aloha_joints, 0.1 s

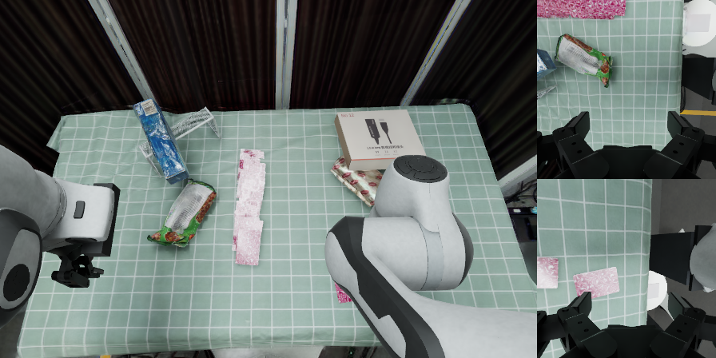R joints -1 -16 4 -158 2 122 46, 290 -233 144, -34 0 -94, -94 0 34, 85. L joints 0 -41 0 -153 0 113 45, 334 248 311, 2 0 -100, -100 0 -2, 85. Camera 198 -34 891, 39 1 -92, -1 -100 -1
[0.006, -0.719, -0.006, -2.667, -0.003, 1.968, 0.781, 1.00, -0.021, -0.283, 0.067, -2.755, 0.043, 2.121, 0.796, 1.00]

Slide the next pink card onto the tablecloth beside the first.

done
